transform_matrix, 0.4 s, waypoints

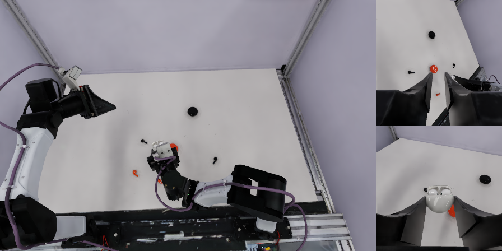R 269 58 152, 94 33 -3, 33 -94 4, 49. L 372 215 286, 60 -71 -36, -40 -66 63, 22. Camera -83 -31 918, 50 -2 -86, -4 -100 0
right matrix: 0.017 0.333 0.943 0.269 0.045 -0.942 0.332 0.058 0.999 0.037 -0.031 0.152; gripper: 0.049
left matrix: 0.689 -0.401 0.604 0.372 0.238 -0.661 -0.711 0.215 0.685 0.634 -0.360 0.286; gripper: 0.022

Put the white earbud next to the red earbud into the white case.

right matrix: 0.199 0.333 0.922 0.251 0.078 -0.943 0.324 -0.023 0.977 0.007 -0.213 0.077; gripper: 0.007
left matrix: 0.662 -0.435 0.610 0.380 0.226 -0.661 -0.716 0.211 0.715 0.612 -0.339 0.297; gripper: 0.021
